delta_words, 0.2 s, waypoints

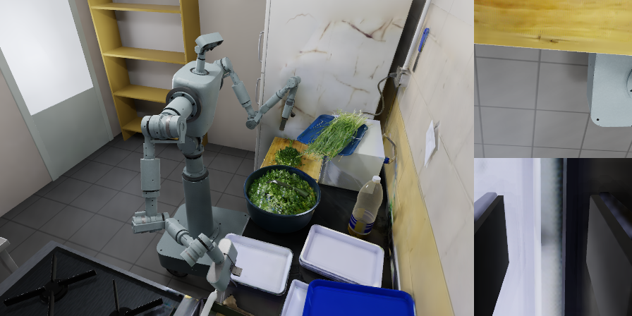R -10 1000 641, 29 94 18, -30 27 -91, 31. L 297 870 1650, -17 98 3, -25 -1 -97, 88. Base. Head -17 49. Camera 1045, 0 56 83, 100 0 0

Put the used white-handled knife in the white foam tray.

R left 18 up 69 away 3 tipnear 2 ccw 5 tipright 6 open 40 L right 0 tipaway 0 B500500500 E501500
